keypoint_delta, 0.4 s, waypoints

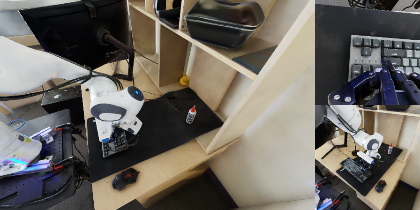R -237 599 317, -47 88 -5, -37 -15 92, 5. Camera 672, 0 74 68, 100 0 0

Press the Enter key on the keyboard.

R485505544484482464488490456
